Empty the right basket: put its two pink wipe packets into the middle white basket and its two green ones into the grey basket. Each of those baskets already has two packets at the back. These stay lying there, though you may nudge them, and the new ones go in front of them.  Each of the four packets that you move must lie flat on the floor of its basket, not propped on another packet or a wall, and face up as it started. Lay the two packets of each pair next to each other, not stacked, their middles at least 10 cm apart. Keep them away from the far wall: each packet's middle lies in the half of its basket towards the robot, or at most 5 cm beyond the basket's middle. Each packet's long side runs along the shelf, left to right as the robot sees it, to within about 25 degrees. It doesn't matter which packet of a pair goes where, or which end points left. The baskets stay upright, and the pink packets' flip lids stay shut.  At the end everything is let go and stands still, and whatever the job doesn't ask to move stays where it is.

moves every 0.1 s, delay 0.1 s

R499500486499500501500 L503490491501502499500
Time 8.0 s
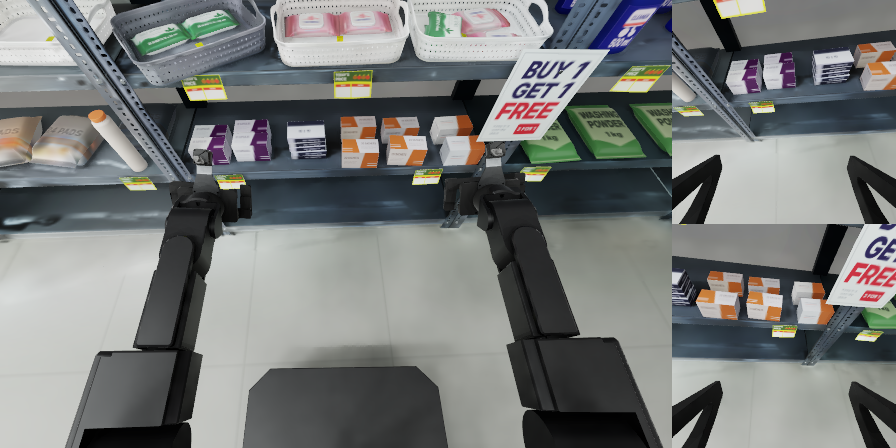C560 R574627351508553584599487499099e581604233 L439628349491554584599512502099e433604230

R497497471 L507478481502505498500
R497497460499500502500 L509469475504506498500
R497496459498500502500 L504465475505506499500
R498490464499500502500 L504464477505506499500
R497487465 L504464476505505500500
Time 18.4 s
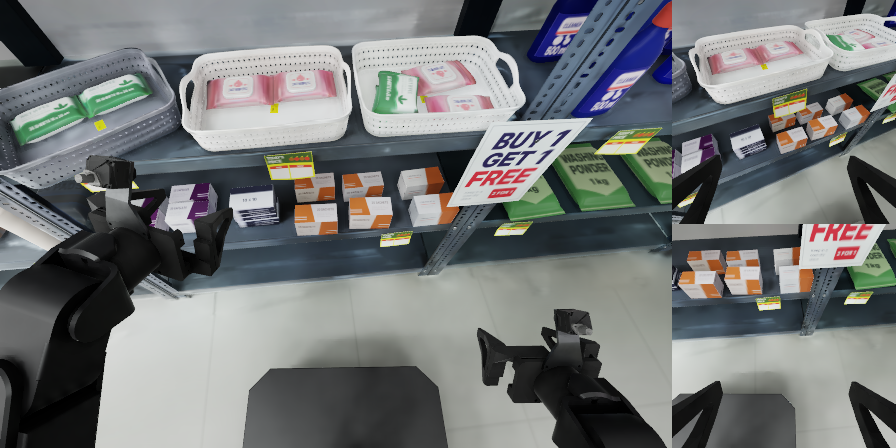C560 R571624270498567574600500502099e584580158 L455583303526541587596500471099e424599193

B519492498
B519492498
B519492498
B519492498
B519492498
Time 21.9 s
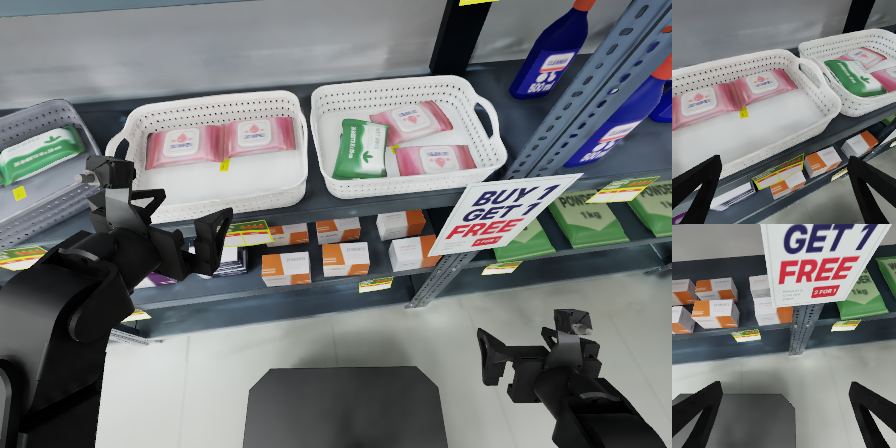C561 R570623272499567574600500501099e582579161 L455583307527541587595500470099e423598197

B519492498
B519492498
B519493498
B519493498
B519492497
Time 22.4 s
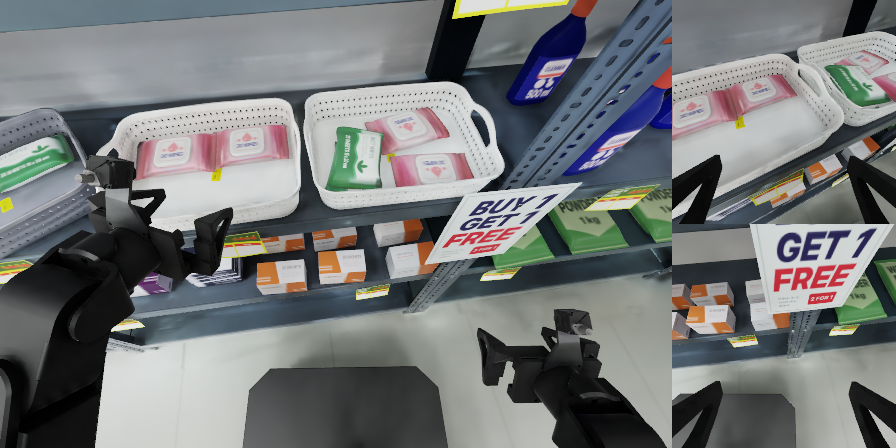C560 R570622278499567574600500501099e581578166 L455581313527541587595500470099e422597204

B519492498
B519492498
B519492498
B519492498
B519492498
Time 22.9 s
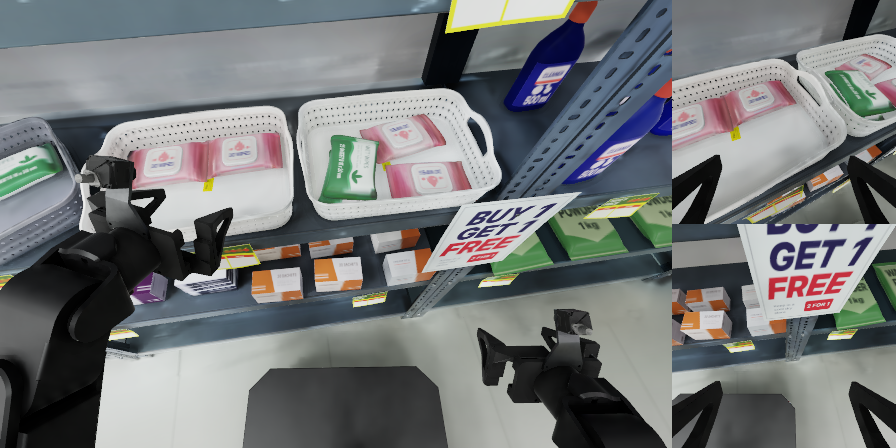C560 R570623272499567574600500501099e581579160 L454582306527541587596500471099e422598197

B519492498
B519492498
B515494498
B510496499
B506497499
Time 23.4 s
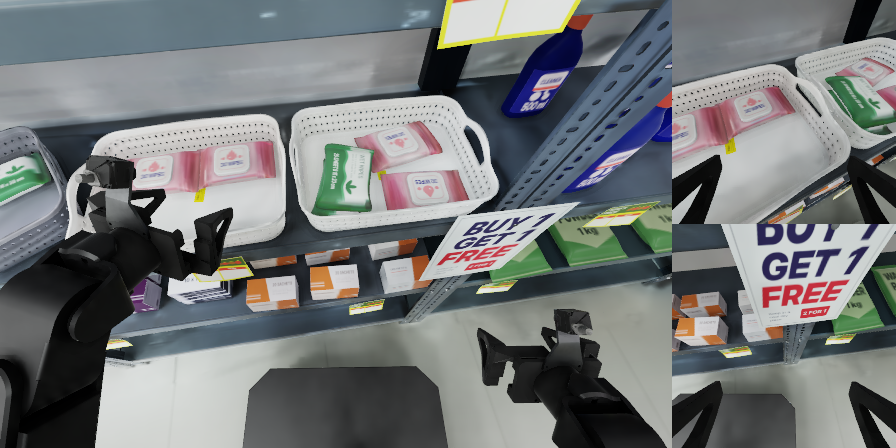C560 R570622272499567574600500501099e582579160 L455582306527541587596500470099e422597196

hold
hold
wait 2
L514502506498504501500
L528504513495509502500
L535501519495511502500
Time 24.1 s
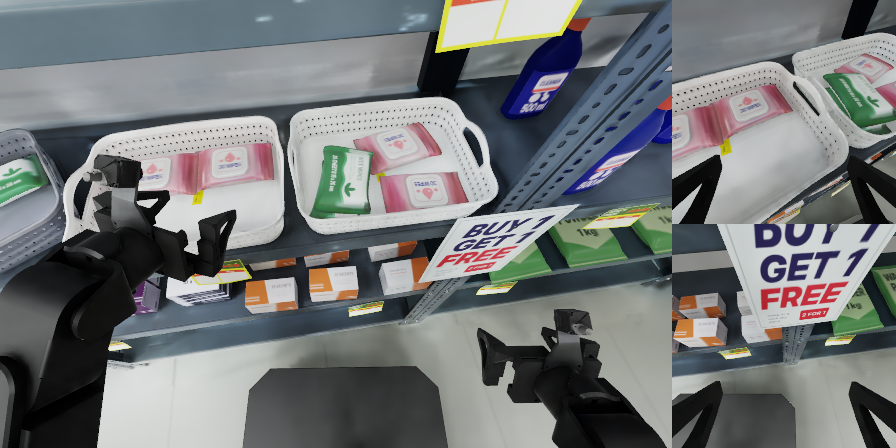C560 R569624270499567574600500501099e580580158 L456584305530544585594500467099e421599198

L532504521494510502500
L534506519494510502500
L534506519494510502500
L534506519494511503500
L534507520494511503500
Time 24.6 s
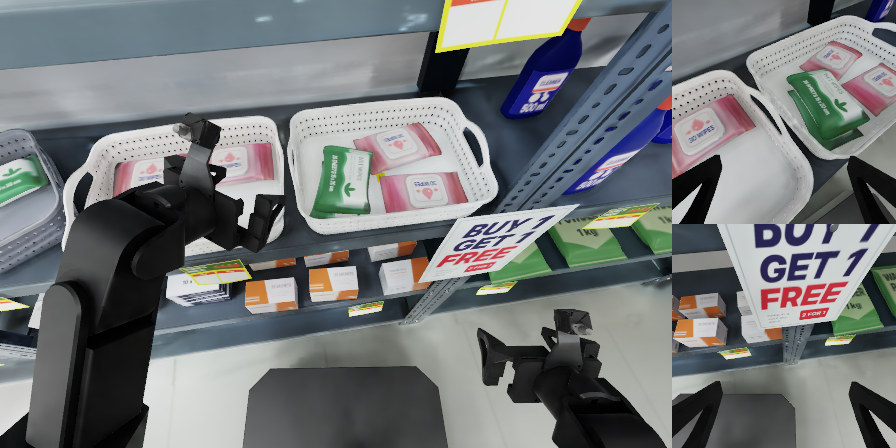C560 R569624270499567574600500501099e580580158 L473585313542554573587500450099e423603220

L533507520494510504500
L534507519493511504500
L535506519494511504500e502492548
L533506521494510504500e500489548
L532509518494511506500
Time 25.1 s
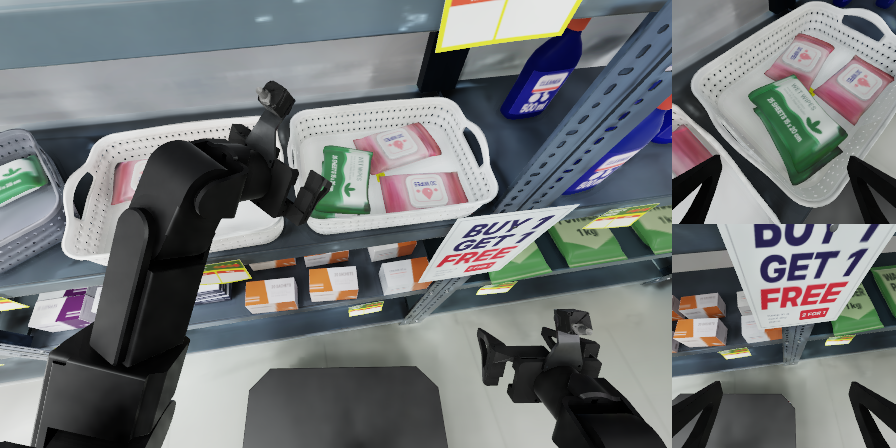C560 R569624270499567574600500501099e580580158 L490586321551563559576499435099e427602241

L529510520494510507500
L532509519494510505500e505483545
L535507520495510505500e505480547
L530509520495511508500
L528510520494510508500
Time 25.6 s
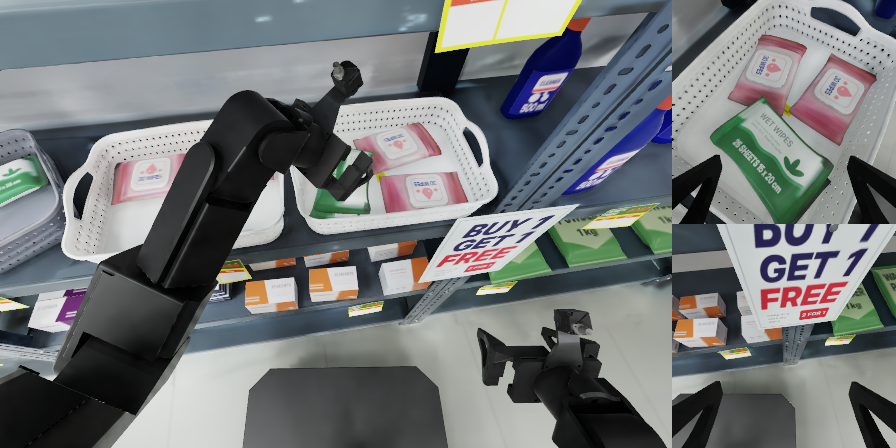C560 R569624270499567574600500501099e580580158 L505588328555571545564500423099e429596260

L532510520495509507500
L534511518495510506500e511472542
L530512517495509506500e507469541
L512511516498505508500
L508512514497503506500
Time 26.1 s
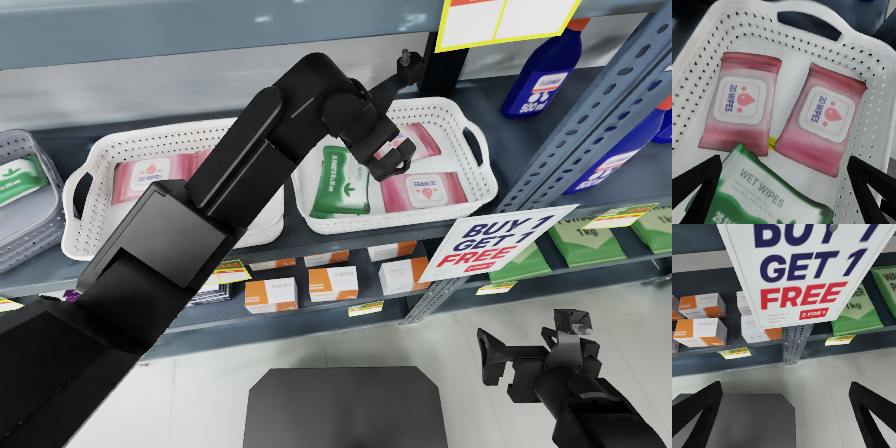C560 R569624270499567574600500501099e580580158 L521591336553580529547500412099e436584281

L513510509497504504500
L517506510498504503500e506479522
L513504509499503503500e502477521
L503507511500502506500
L501509509499501504500
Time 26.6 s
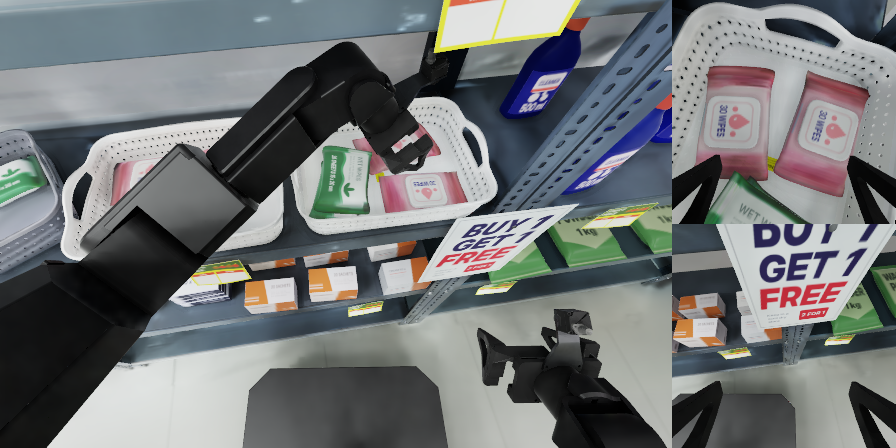C560 R569624270499567574600500501099e580580158 L528593339551583523540500409099e439576289

L502508507498501503500
L506505506498502502500e501485512
L508502506e502483514
L501503508501501503500
L497505506
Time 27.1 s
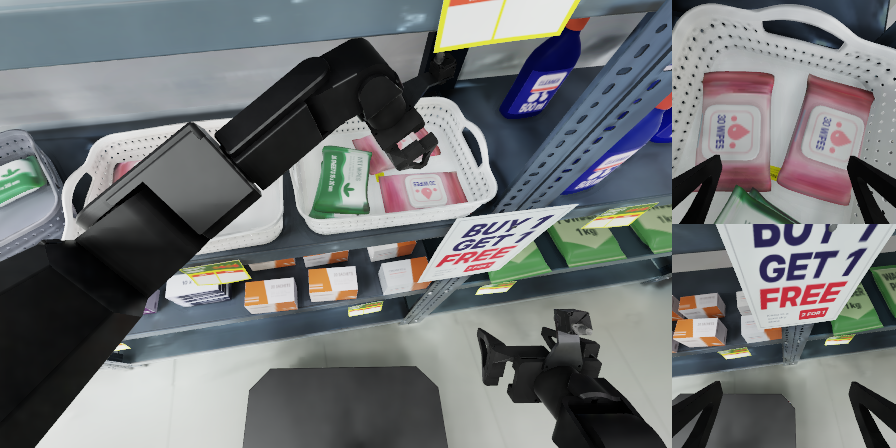C560 R569624270499567574600500501099e580580158 L531594341550584520537499407099e440571293

L497505504
L498503504e498492505
L498502504e498492505
L495502504
L495502504
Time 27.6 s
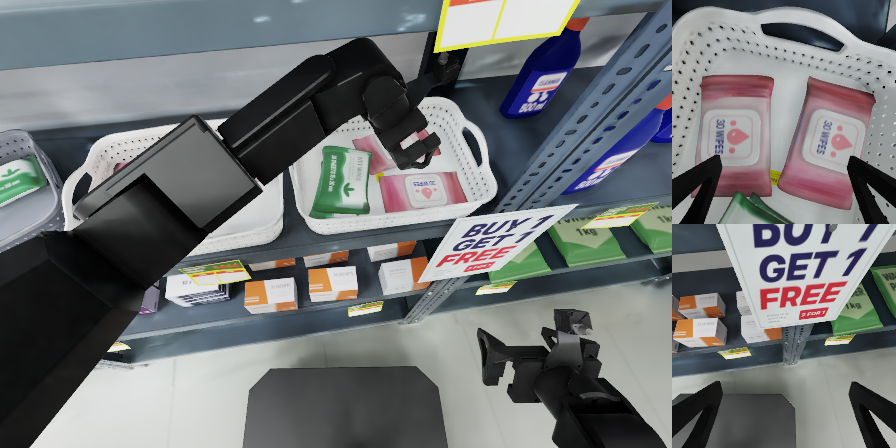C560 R569624270499567574600500501099e580580158 L532595342550584519536499407099e440569295

L496503503
L496502502
L497501502
L498500501
hold
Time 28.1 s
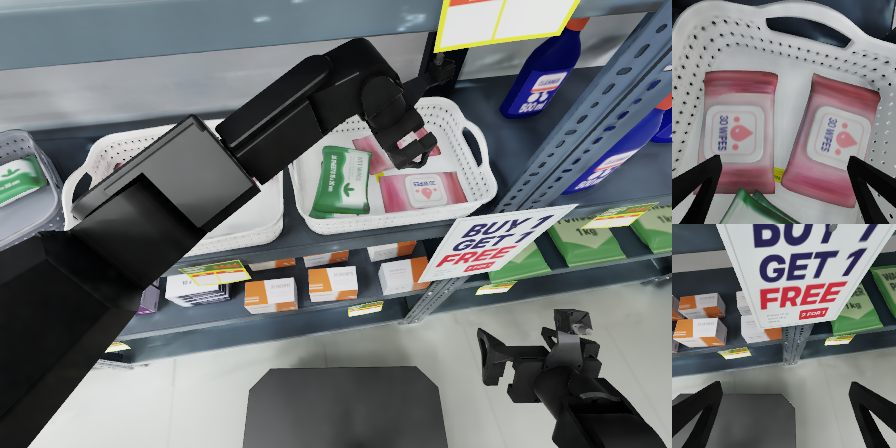C560 R569624270499567574600500501099e580580158 L531595342549585519537499407099e440569295

hold
L500506514
L501514527
L501519534
L504519528498500502500
L511517521
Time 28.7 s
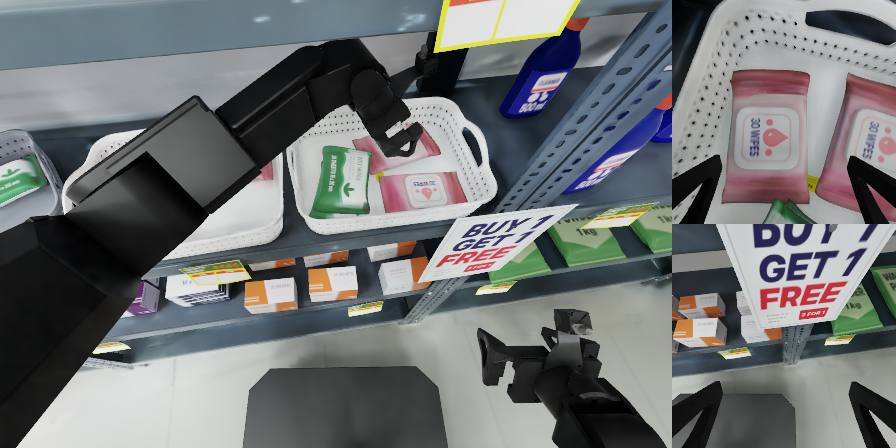C560 R569624270499567574600500501099e580580158 L528600353549585520538500407099e441565297

L510516512
L507518504
L507520498
L509519495
L511513492
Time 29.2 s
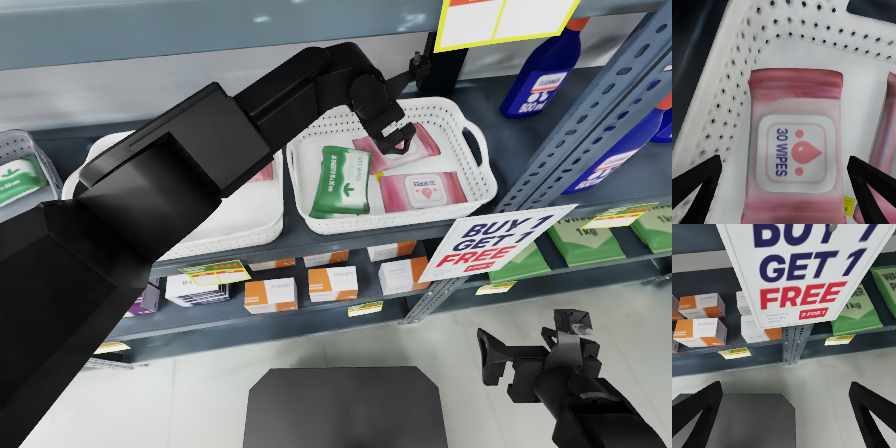C560 R569624270499567574600500501099e580580158 L528606360548585521538501408099e445562300

L511513491
L511514491
L511517490
L511516490
L511515490
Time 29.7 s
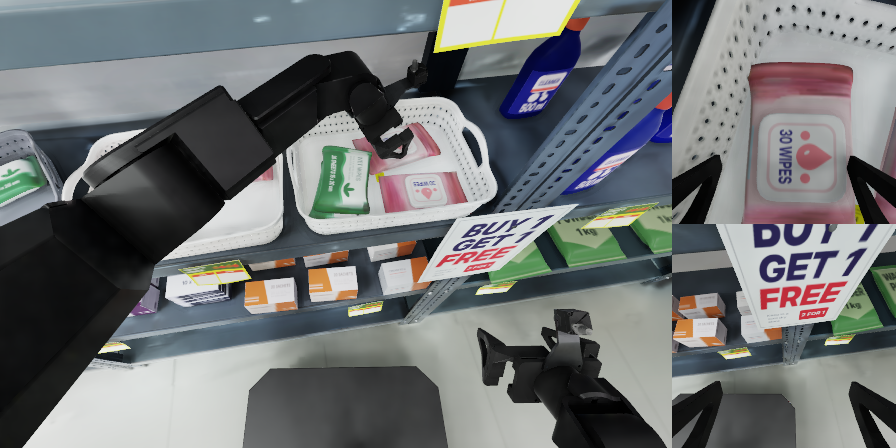C560 R569624270499567574600500501099e580580158 L528609360548585521538501408099e446562300

L511517489
L510518489
L509515489
L508510491
L509508491
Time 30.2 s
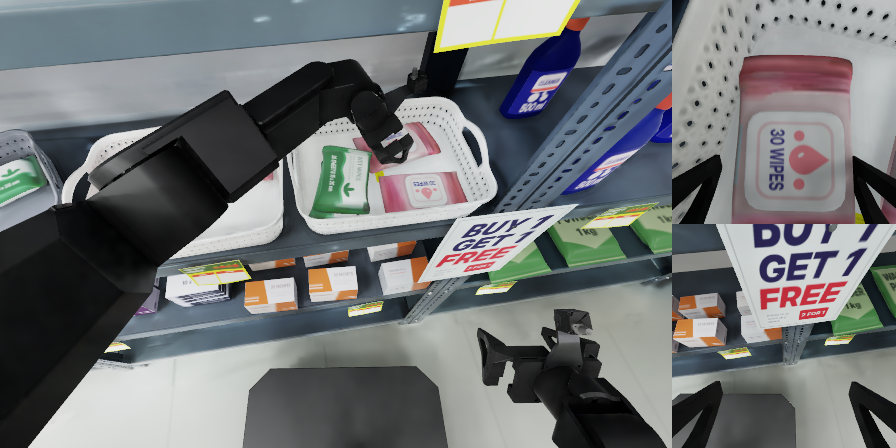C560 R569624270499567574600500501099e580580158 L528612360548585521538501407099e447563300

L509508491
L509508491
L509507491
L508505492
L506502496
L503500499
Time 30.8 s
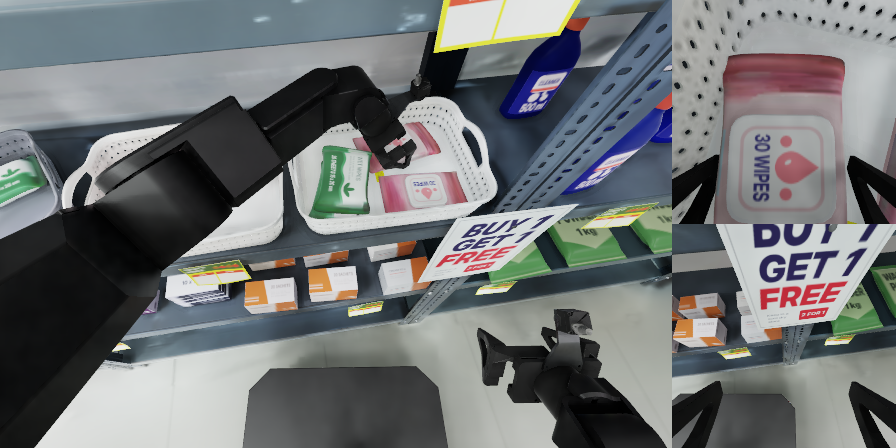C560 R569624270499567574600500501099e580580158 L530614358549585519537500407099e448564299

hold
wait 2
L500500500500500500494
L500500500500500500494
L500500500500500500488
L500500500500500500488
